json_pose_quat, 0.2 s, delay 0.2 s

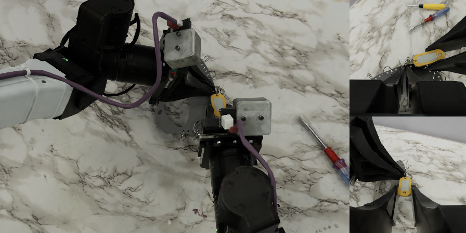R 415 32 117, 90 42 -9, 42 -91 -2, 20. L 454 67 99, 33 -90 -27, -94 -35 0, 2. Camera 134 -4 755, 36 14 -92, 37 -93 0
{"right": {"position": [0.415, 0.032, 0.117], "rotation": [0.154, -0.722, -0.153, -0.658], "gripper": 0.020}, "left": {"position": [0.454, 0.067, 0.099], "rotation": [0.346, 0.654, -0.455, 0.495], "gripper": 0.002}}

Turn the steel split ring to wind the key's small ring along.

{"right": {"position": [0.415, 0.035, 0.108], "rotation": [0.148, -0.718, -0.161, -0.660], "gripper": 0.000}, "left": {"position": [0.453, 0.072, 0.091], "rotation": [0.348, 0.662, -0.442, 0.495], "gripper": 0.000}}
